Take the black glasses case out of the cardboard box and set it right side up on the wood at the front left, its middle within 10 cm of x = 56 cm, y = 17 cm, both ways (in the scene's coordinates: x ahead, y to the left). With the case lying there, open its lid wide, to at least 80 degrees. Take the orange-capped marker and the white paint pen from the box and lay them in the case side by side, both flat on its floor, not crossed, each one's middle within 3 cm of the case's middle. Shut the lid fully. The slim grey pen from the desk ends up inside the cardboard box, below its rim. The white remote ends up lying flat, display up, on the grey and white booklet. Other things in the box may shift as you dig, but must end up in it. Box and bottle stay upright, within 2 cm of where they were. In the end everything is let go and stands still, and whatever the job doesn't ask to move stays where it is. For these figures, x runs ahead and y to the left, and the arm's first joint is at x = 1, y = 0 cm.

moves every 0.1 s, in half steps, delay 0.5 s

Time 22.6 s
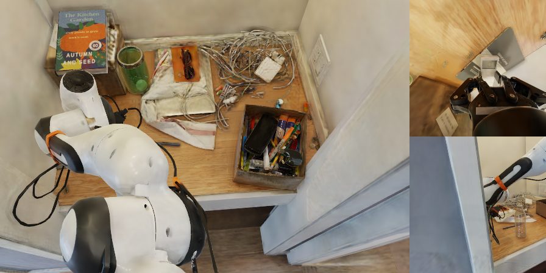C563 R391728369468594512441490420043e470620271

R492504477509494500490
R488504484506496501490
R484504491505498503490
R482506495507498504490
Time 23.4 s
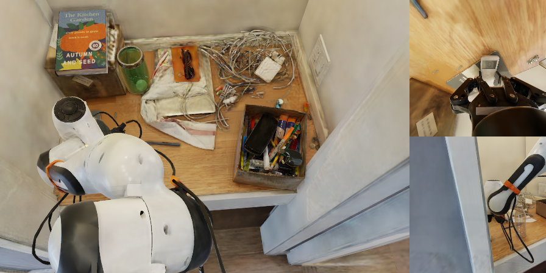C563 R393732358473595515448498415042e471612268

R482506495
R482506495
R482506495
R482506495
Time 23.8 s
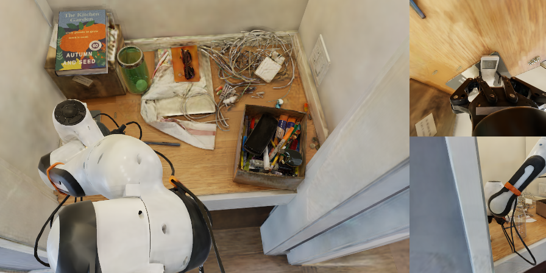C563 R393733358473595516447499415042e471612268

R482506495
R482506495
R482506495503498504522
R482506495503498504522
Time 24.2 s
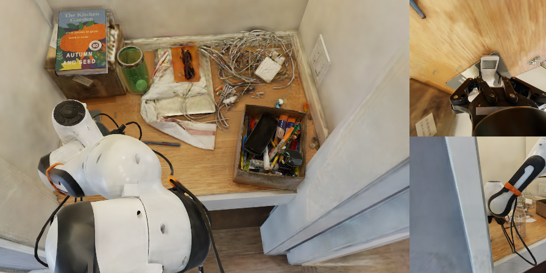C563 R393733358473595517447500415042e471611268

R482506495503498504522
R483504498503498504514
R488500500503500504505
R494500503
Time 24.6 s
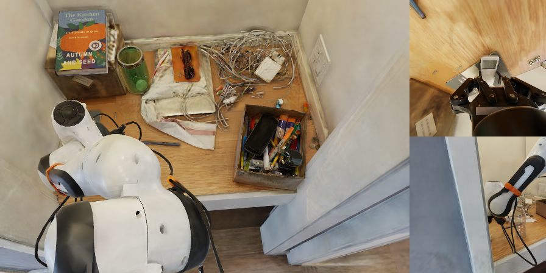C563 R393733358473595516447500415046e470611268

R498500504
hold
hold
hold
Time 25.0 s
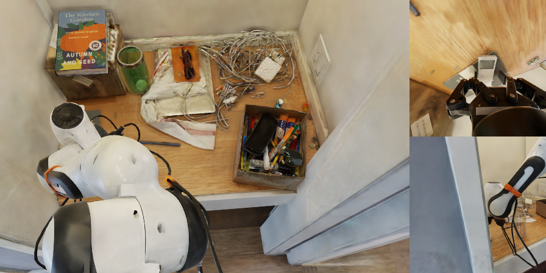C563 R391734357472594517448500415065e470612268

hold
hold
hold
hold
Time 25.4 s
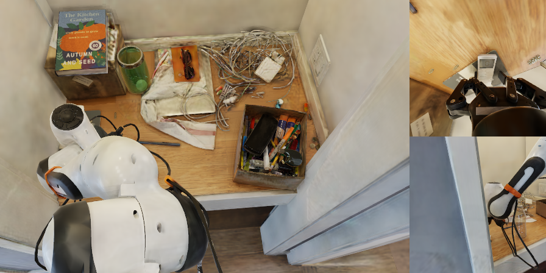C563 R391733357471594518447500415065e471610268

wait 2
R505470498
R509442496
R529404497498506499500
R550376496496510495500
R580370496488524489500
R602374497484534484500
R613386498481540480500
R616396497479544480500
R609416493479542484500
R601430494483538486500
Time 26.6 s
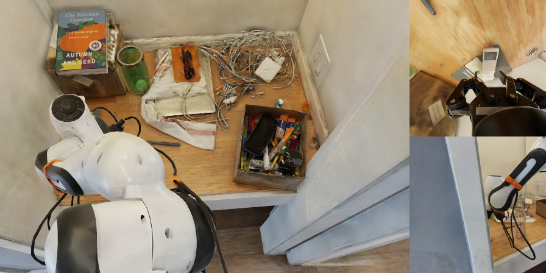C563 R396720362471594521443500418065e473605265

R588446493485534490500
R587456491484534491500
R586460488483536493500
R579464489484534496500
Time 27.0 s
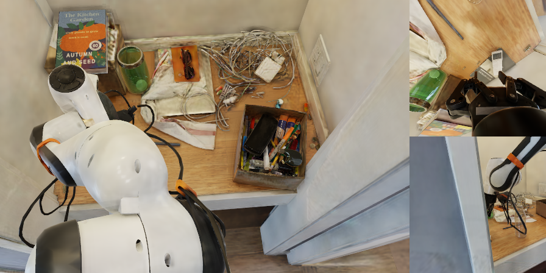C563 R415703366485597518425501434065e475594258

R582466488484534496500
R583468486484534496500
R579470484484532496500
R582472483486532497500
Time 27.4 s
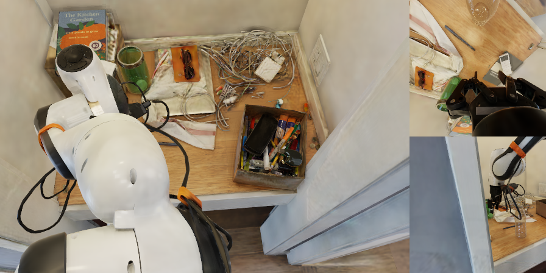C563 R427698367491598516416501447065e476590255

R583472482485534499500
R579474481485532499500
R580476482485530499500
R580476482486528501500
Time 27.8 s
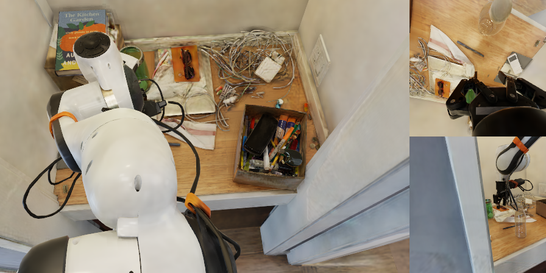C563 R442695368496599512407501464065e477588253

R579478481487528502500
R581480481487526502505
R582482479488524505505
R582482479488524505500
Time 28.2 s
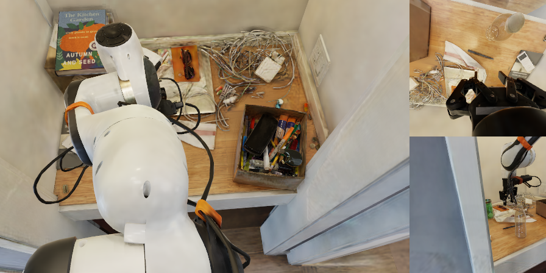C563 R456693368500600508402502480065e479588252

R552484480490516506500
R552486480491516504500
R554488481490518506500
R565488481488522505500
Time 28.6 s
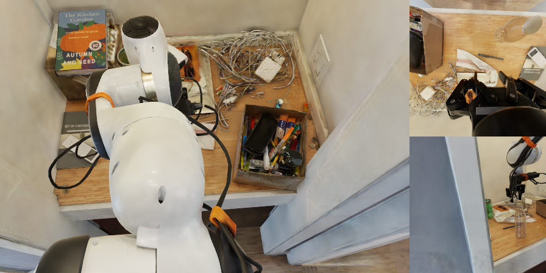C563 R469692368501600506400502492070e482588252

R546488482490516506500
R551490487490516506506
R552494488491518509506
R565494490491520509500
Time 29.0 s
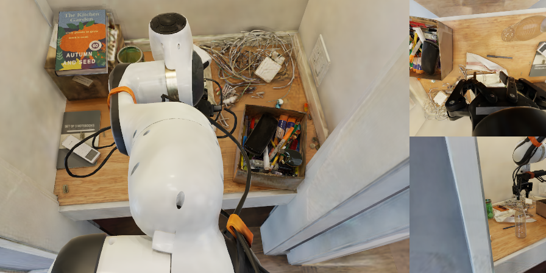C563 R481691368501600504400501502070e484588251

R545498493491514509500
R549498493491516509500
R551500494491518509500
R562498495491520509500
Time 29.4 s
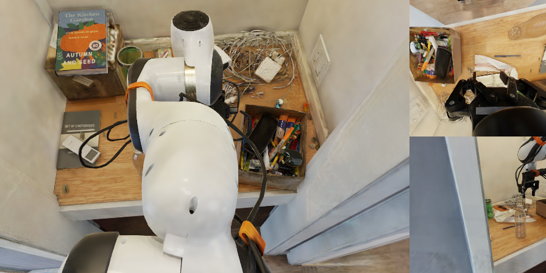C563 R494690366502600501401502512076e487588251

R543498496491514509500
R547500498492516510506
R551502498492518510506
R563502498492520510500
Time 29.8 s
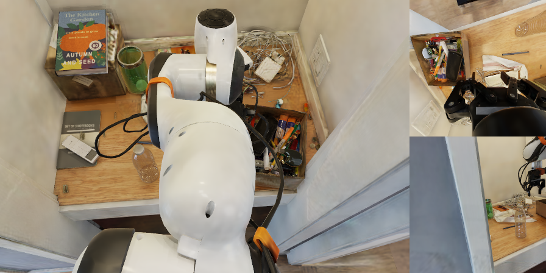C563 R504690365502600500402502520076e490590251

R542502498492516510500
R545508502492516510500
R542516502492516511500
R541518504492518511500
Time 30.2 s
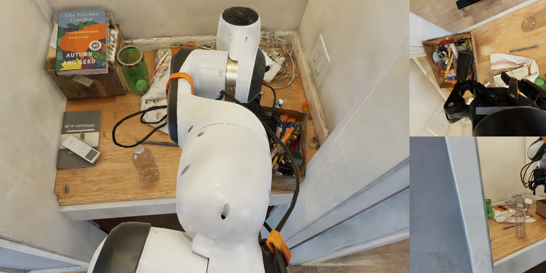C563 R516690365502600498404502529082e493593252

R538520505494516511500
R519514506494510511500
R511512506494508511500
R503510506495508509500
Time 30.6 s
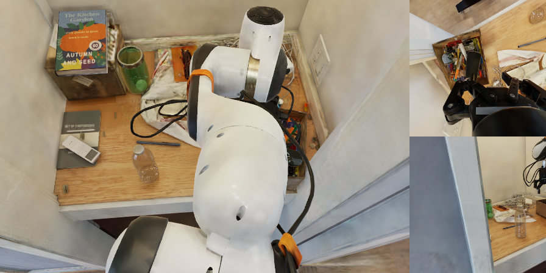C563 R527691364501600496407503538082e496597254

R502510505495508509500
R498510504495506509500
R497508501495506509500
R496508503497504510500
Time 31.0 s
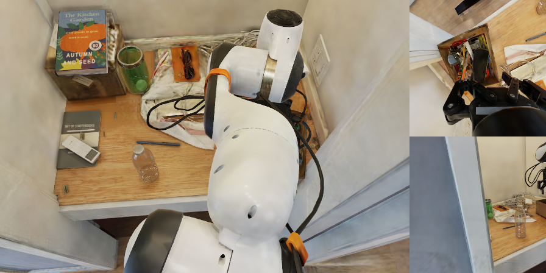C563 R535695365500600494411503545082e498602257

R495506502497504510500
R496506500497504510500
R491504500495504509500
R488502498495502509500
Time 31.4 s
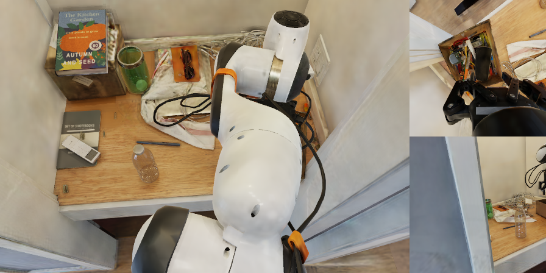C563 R538696365500600493412503547082e499605258

R482500499497500510500
R480498498497500510500
R479496497497500510500
R479496497497500510500
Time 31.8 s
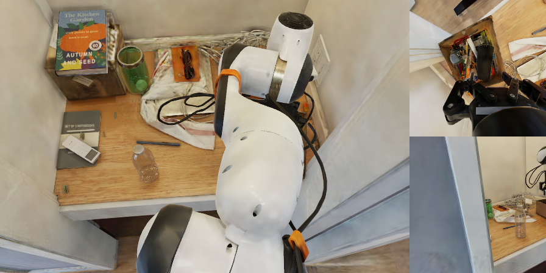C563 R540697366500600493413503549082e500607259

R483498498496498507500
R488500500
R493500501
R499502502
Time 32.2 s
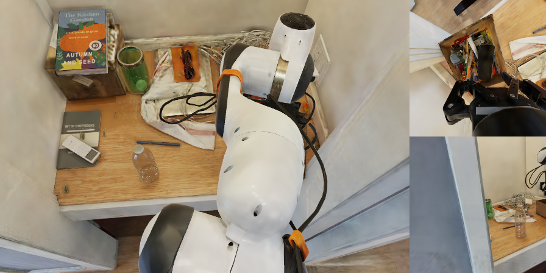C563 R540698366499600493413502550082e500608259

hold
hold
hold
hold
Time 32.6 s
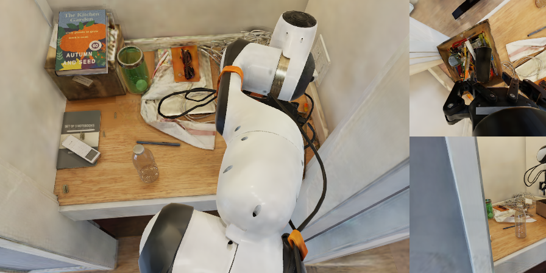C563 R538697365496600492414500550082e500609260

hold
hold
R502522496499502502500
R508546493496504503500
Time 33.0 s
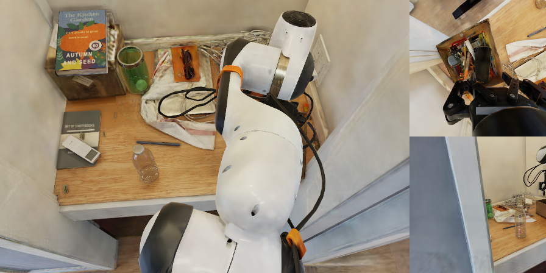C563 R538698366496600491413501549082e500610260

R509568491494504503500
R511576492495504504500
R507558499
R504548502
R503538506
R503534506
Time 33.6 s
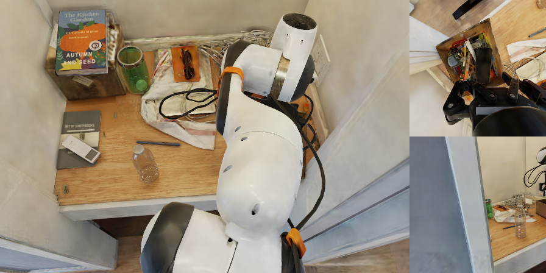C563 R539702364495599490413501550082e501612261

R504526509
R502526508
R503524506
R502524505
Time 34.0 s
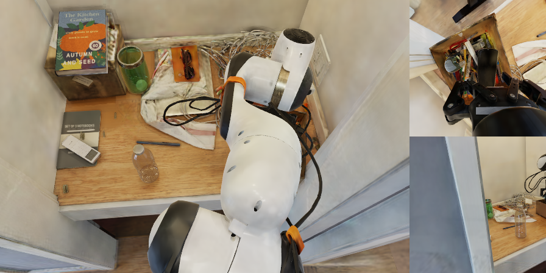C563 R539711362493599486414501551082e502617262

R502524505
R501524503
R501526503
R501520503
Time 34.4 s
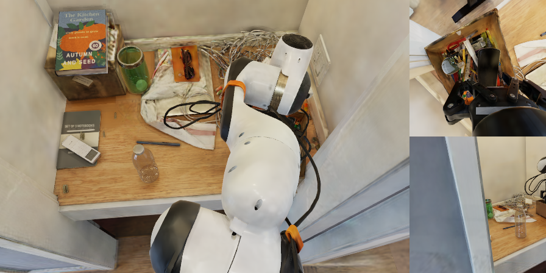C563 R539714363493599487414500551082e502618263

R501514503
R501510503
R501506503
R500504500
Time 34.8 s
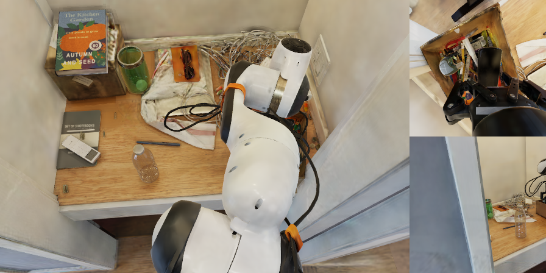C563 R539717363493599487414500551082e502619263

hold
R499496497
R498494495
R498492495
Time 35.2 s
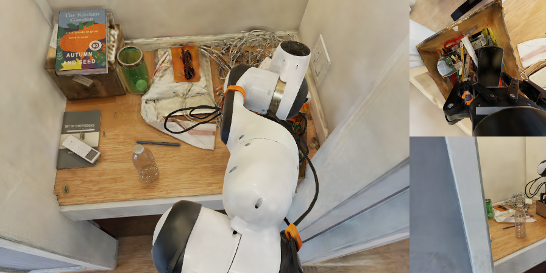C563 R539719363493599488414500551082e502620263

R500492496
R499496497
hold
hold
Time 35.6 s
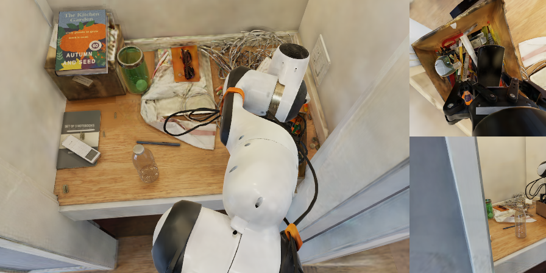C563 R539720363493599489414500551082e502620263

hold
hold
hold
hold
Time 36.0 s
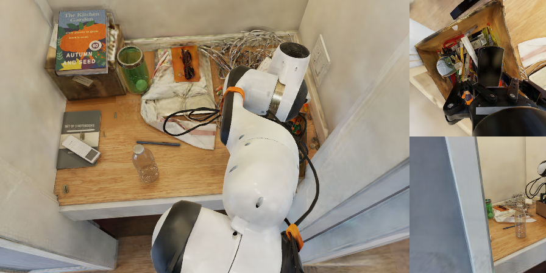C563 R539719363493599489414500551082e502618262

R501500503500500500460
R501500503500500500460
R501500503500500500460
R501500503500500500460
R501500503500500500460
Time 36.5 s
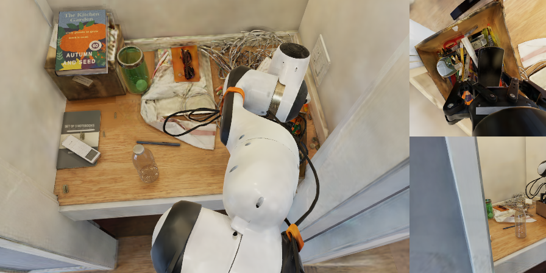C563 R539719363493599489414500551082e502618262

R501500503500500500460
R501500503500500500460
hold
hold
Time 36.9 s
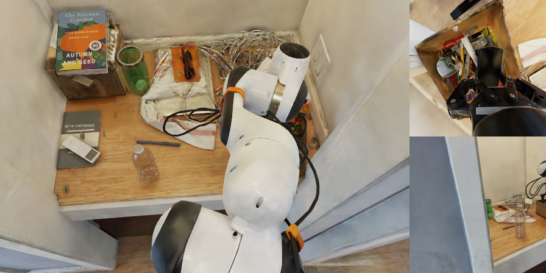C563 R539719363493599489414500551063e502618262

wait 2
R502470496
R505442491
R505398487500490500490
R502362480500480500490
R472358471502464501490
R443370462503454499490
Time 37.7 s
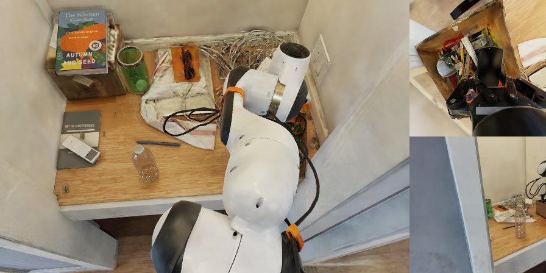C563 R539718363493599489414500551063e502617262

R418410450502452501490
R404442438500456500490
R405464436501458498490
R433482443500468496490
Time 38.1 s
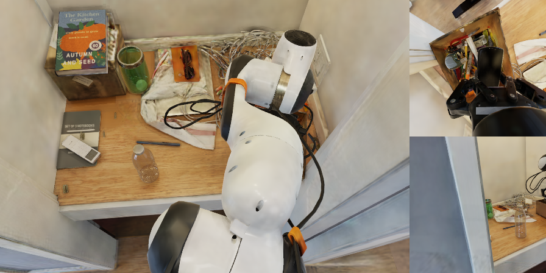C563 R540701365495600492410499543063e500610259

R436482442501470494490
R433478443503468495490
R423474444504464493490
R440476451503470495490
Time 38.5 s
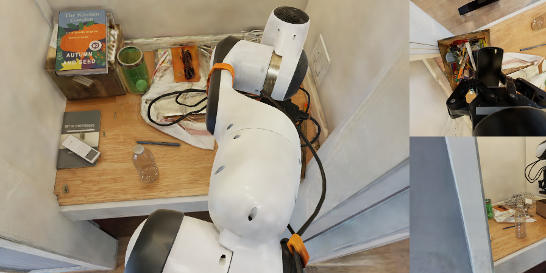C563 R526691362495600493403497524063e497598254

R438474450504470493490
R434472450504468493490
R425472450506464494490
R441476454506472494490
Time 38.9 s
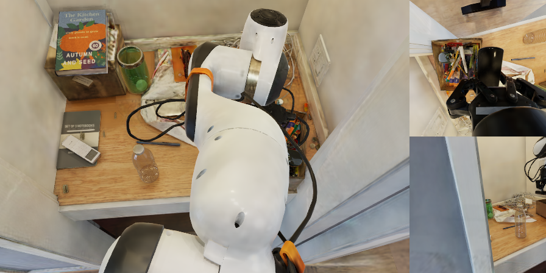C563 R517689358495600493401496512063e493590249

R438476455506470494490
R435476453506468494490
R423476453506464494490
R440480460506472494490
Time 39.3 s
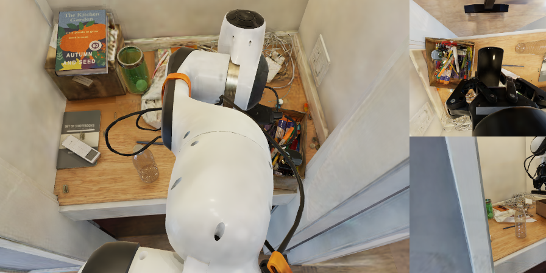C563 R506685354496600495400496498063e489584245

R435482460505470496490
R431482460506468497490
R425482459506466497490
R416484458505462498490
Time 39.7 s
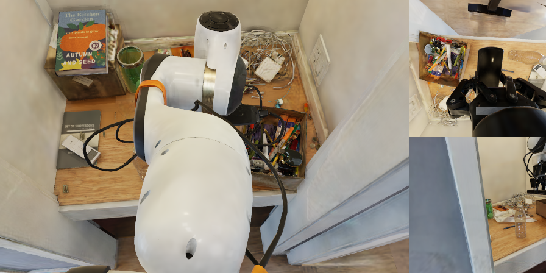C563 R494682351498600496402497482063e485578239

R411484458504458497490
R423486462504462497490
R421490466504462497490
R420492467503460499490
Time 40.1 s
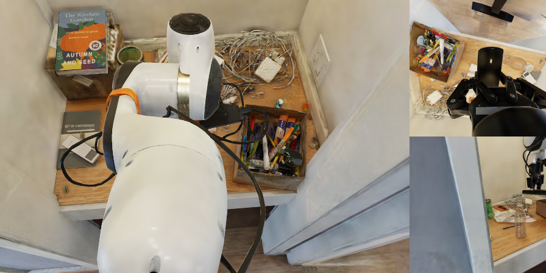C563 R485680348499600498405498469063e481575236

R426494469503462499490
R422496471503460499490
R420496472504460500490
R426496473504462500490
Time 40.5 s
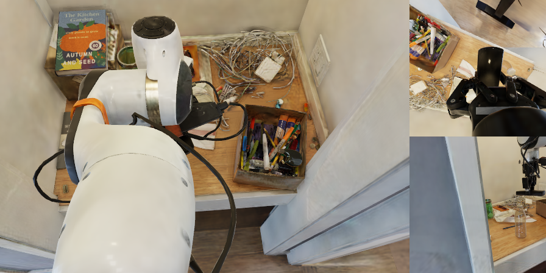C563 R471678345500600498412499452063e477572233

R423496474504462500490
R420496472504460497490
R427496476504462497490
R423496474504460497490
